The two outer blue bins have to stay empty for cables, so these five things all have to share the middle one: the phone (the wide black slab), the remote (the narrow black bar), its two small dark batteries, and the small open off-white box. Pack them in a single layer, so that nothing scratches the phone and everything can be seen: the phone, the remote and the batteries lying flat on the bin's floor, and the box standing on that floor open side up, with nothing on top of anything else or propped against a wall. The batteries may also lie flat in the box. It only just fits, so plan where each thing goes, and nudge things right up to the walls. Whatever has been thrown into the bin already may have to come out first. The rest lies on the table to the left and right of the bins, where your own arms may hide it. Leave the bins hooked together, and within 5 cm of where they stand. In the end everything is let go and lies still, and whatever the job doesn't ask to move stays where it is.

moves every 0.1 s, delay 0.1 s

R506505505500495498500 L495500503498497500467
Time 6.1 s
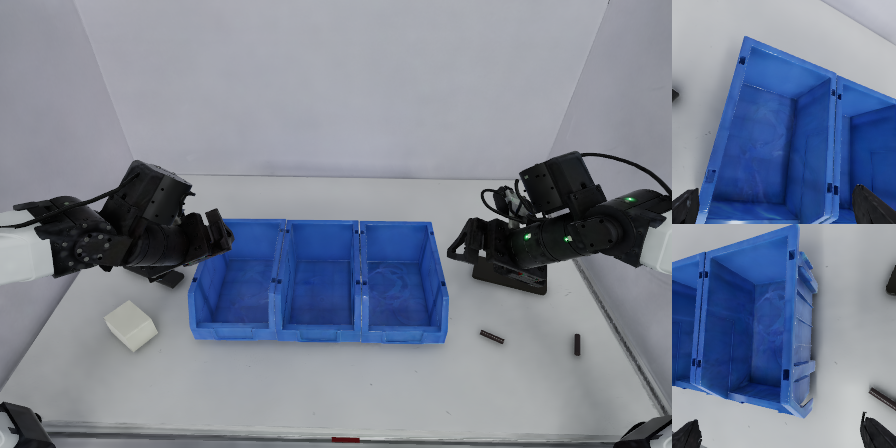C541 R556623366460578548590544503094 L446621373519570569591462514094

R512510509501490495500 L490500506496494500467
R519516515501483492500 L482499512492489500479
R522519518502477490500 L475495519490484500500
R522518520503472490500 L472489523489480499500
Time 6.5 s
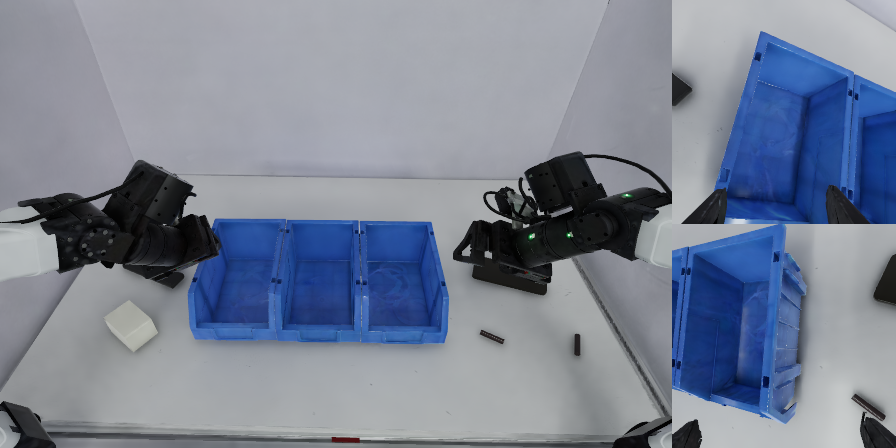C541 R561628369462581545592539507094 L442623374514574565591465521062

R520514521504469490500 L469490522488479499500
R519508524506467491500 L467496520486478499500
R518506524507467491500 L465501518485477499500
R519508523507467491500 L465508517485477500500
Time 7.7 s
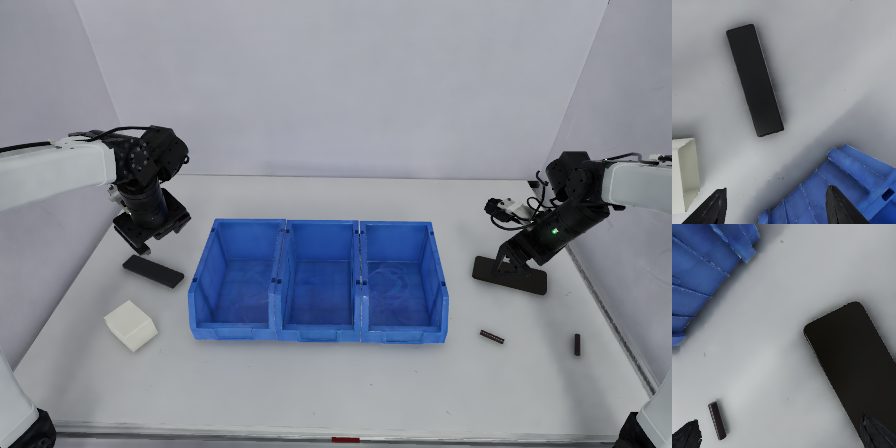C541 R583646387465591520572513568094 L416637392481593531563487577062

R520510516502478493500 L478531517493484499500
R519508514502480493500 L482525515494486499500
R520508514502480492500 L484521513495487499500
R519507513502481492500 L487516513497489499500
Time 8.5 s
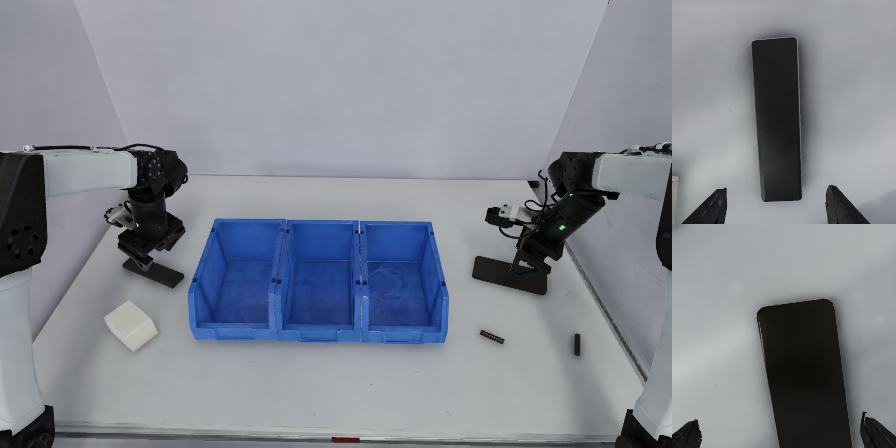C541 R593654396471595512547504588094 L407655398476596513545499589062

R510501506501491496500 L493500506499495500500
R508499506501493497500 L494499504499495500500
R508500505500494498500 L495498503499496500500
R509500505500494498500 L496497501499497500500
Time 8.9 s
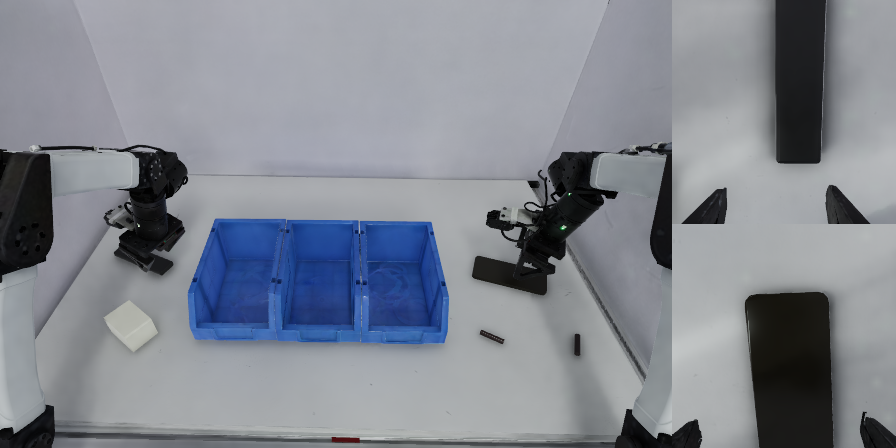C541 R596656398474596511540500592094 L406656399476596512543499590062

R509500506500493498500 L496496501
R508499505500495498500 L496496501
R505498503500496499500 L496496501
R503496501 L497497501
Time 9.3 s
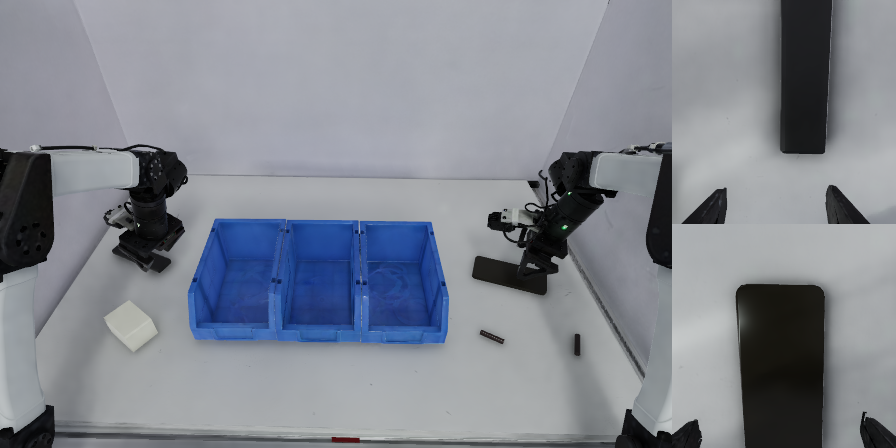C541 R598657399475596510535499594094 L406656400476596512542499591062

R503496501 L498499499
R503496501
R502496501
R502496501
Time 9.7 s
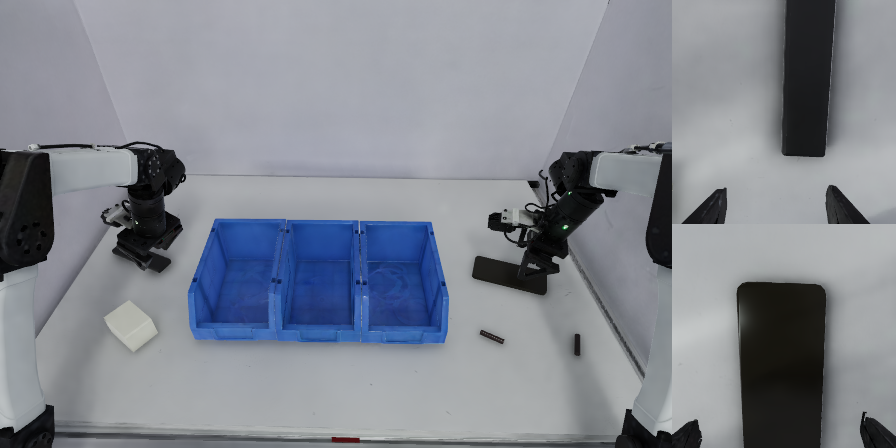C541 R598657399475596510534499594094 L405655400475596511541500591062

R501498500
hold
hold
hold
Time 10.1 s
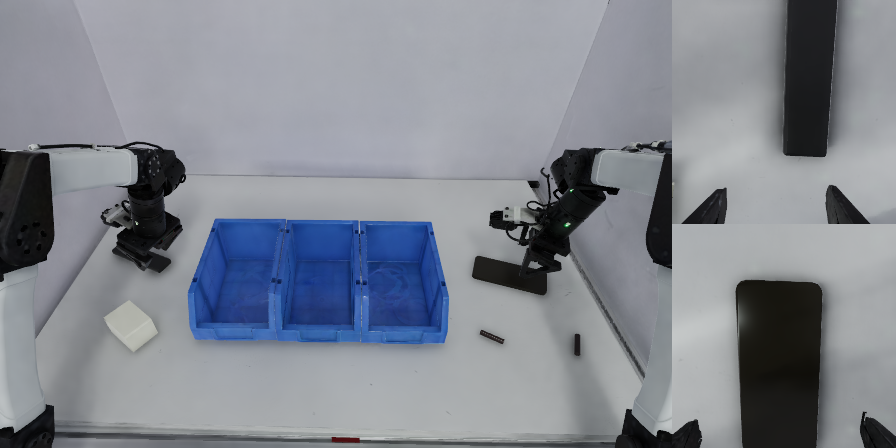C541 R598656400475596510534499594094 L405655399475596511540500591062

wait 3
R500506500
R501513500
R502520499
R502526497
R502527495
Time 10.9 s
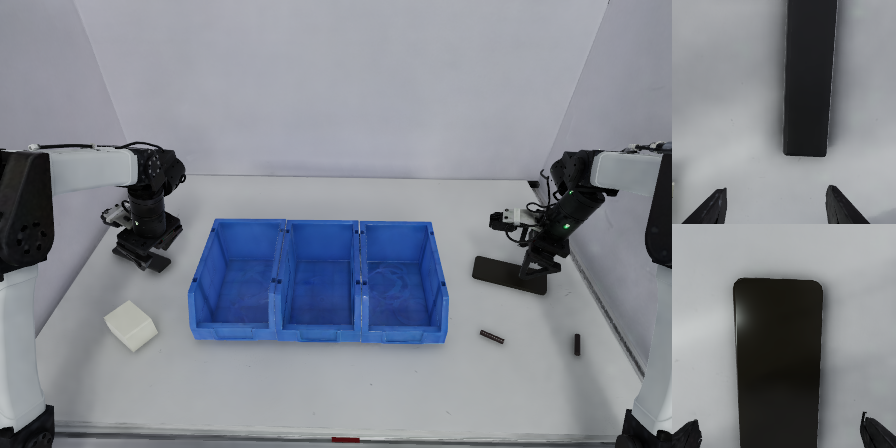C541 R599658400475596509534499594094 L405655399475596511540500591062

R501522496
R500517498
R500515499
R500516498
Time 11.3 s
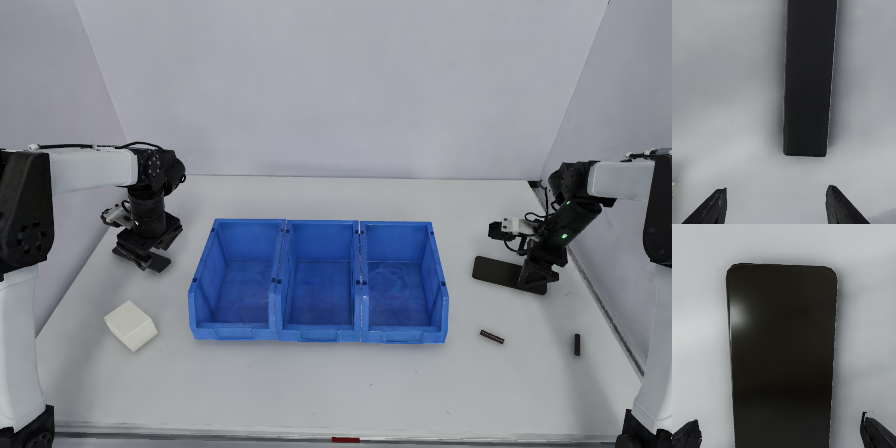C541 R599663399475596509534500594094 L405655399475596511540500591062

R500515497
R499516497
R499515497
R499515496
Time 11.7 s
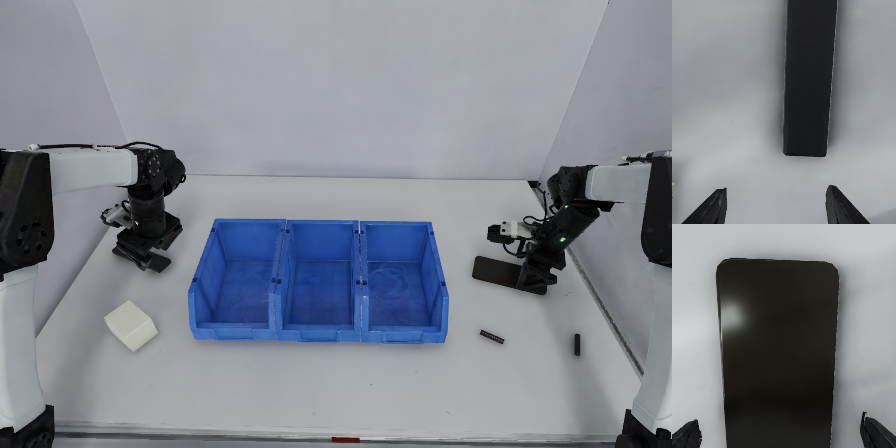C541 R600665399475596509534499594094 L405655399475596511540500591062

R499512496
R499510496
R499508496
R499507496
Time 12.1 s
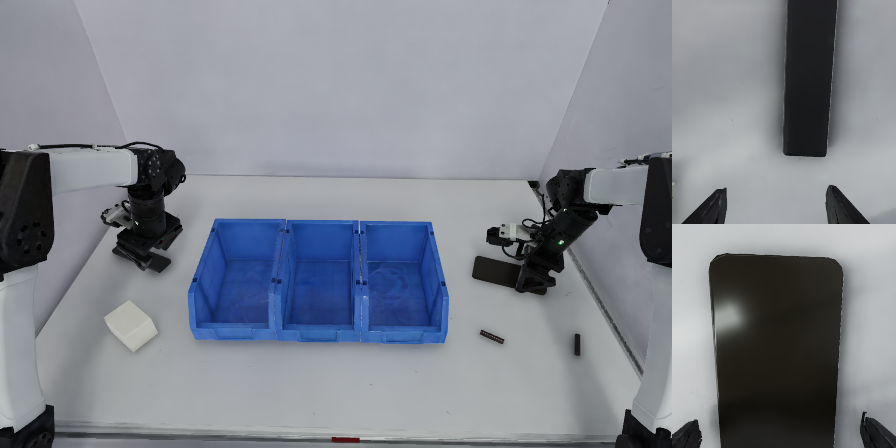C541 R600667400475596510534499594094 L405655399475596511540500591062

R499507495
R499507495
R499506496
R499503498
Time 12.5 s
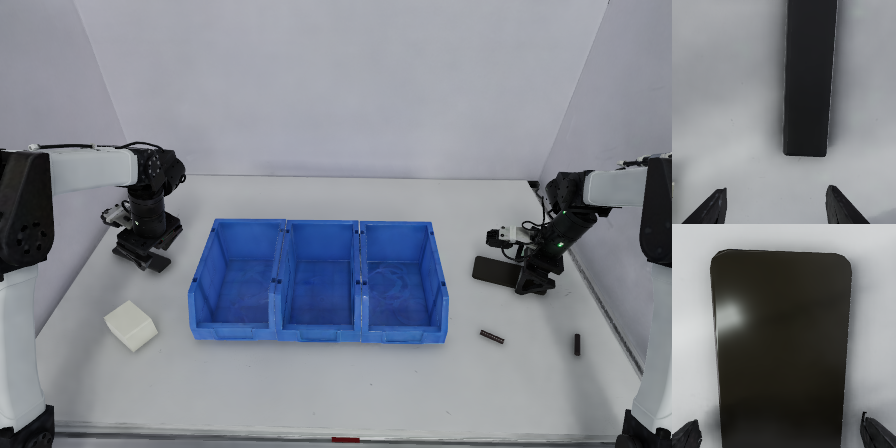C541 R599668399475596509534500594094 L405655399475596511540500591062

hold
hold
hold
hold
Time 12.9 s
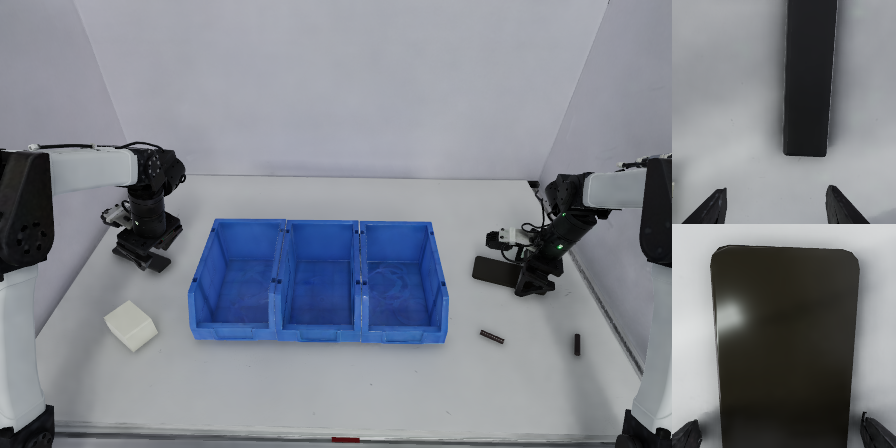C541 R599669398475596509534500594094 L405655399475596511540500591062

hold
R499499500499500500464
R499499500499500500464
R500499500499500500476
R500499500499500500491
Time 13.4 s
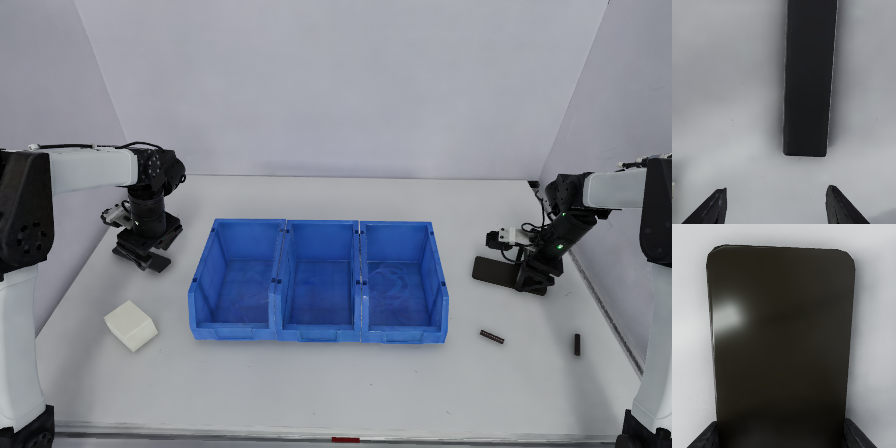C541 R599669399475596509534500594068 L405655399475596511540500591062

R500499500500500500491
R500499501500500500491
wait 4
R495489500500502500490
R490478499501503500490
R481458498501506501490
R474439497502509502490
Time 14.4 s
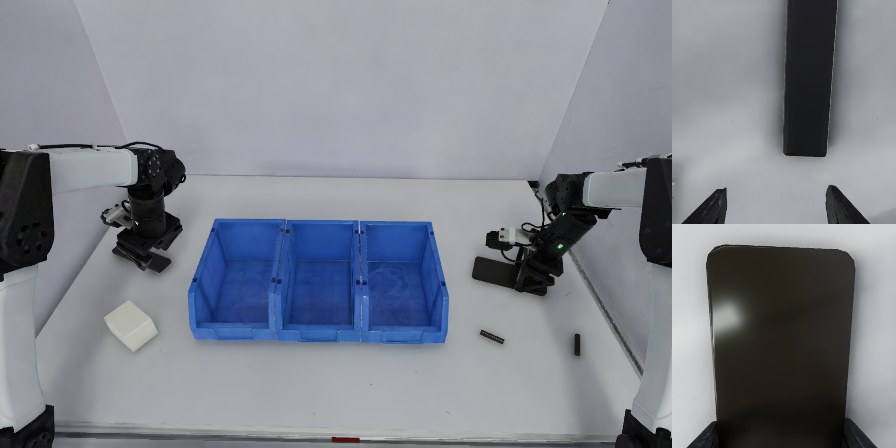C541 R599669398475596508535501594068 L405655399475596511540500591062

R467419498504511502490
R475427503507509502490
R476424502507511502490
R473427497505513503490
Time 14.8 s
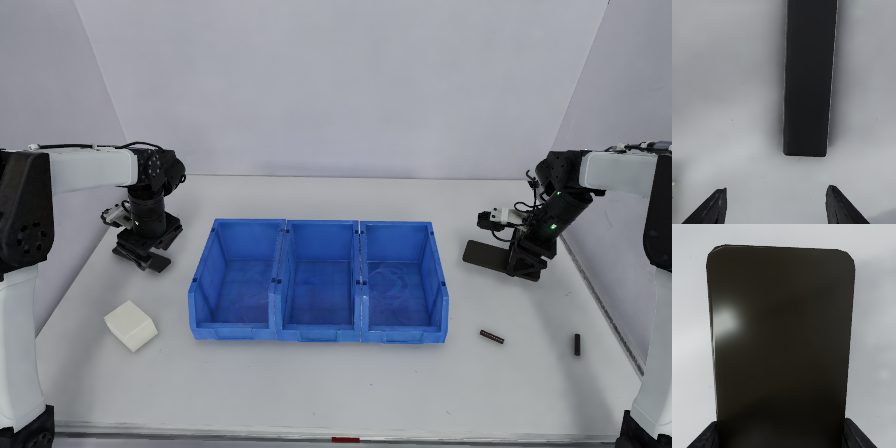C541 R591654397474596510540502592068 L405655399475596511540500591062

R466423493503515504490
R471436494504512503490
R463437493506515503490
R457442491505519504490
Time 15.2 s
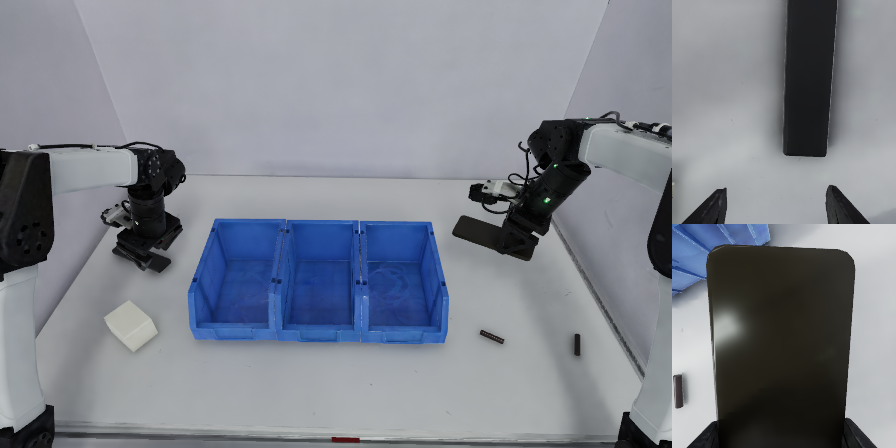C541 R582638396474596512549502587068 L405655399475596511540500591062

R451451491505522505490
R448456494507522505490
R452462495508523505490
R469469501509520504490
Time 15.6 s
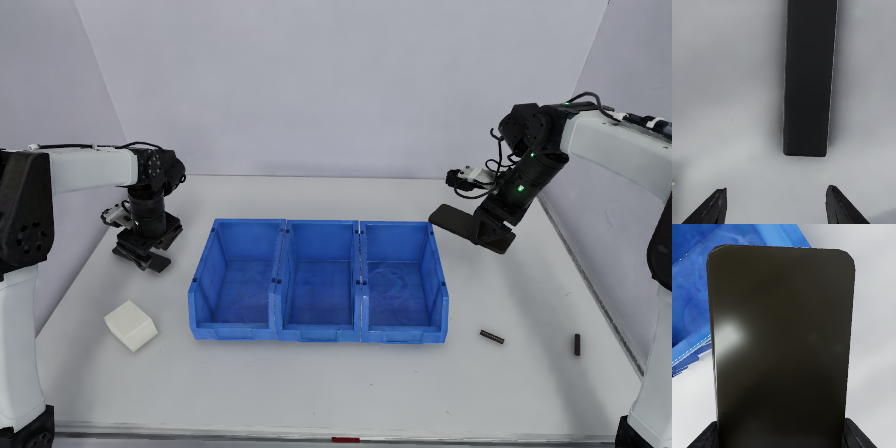C541 R567630392474595514560505580068 L405655399475596511540500591062

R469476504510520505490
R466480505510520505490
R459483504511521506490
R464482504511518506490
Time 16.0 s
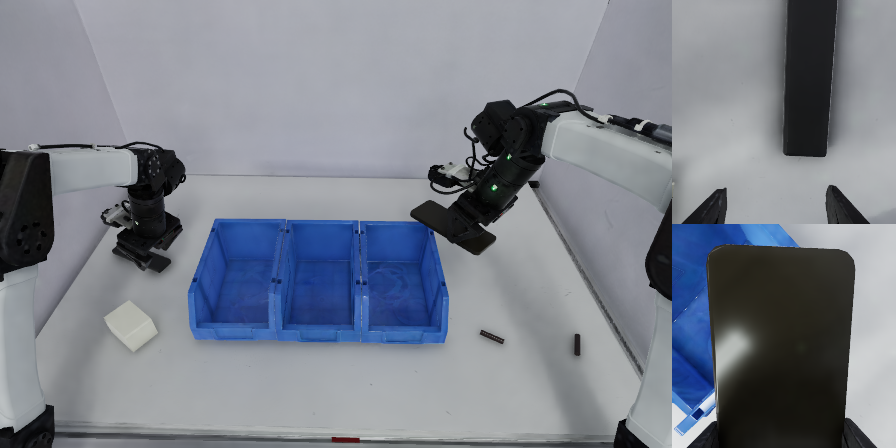C541 R556628390476595518572505569068 L405655399475596511540500591062

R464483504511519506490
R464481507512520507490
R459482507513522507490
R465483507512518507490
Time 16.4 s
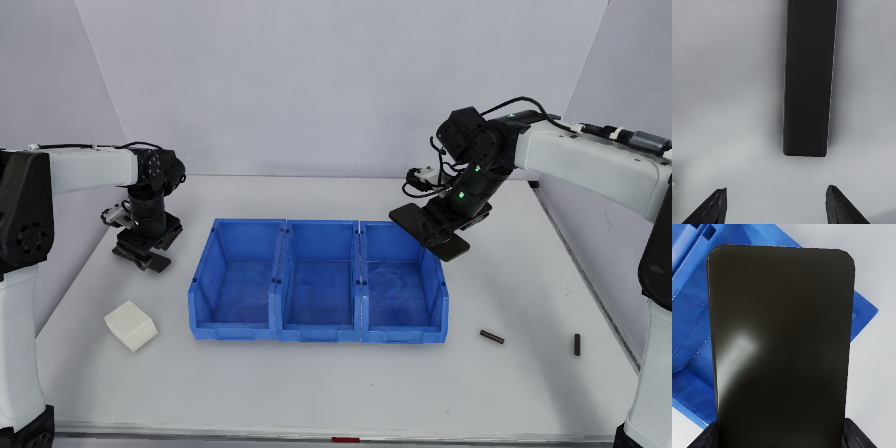C541 R545629388478595523581505559068 L405655399475596511540500591062

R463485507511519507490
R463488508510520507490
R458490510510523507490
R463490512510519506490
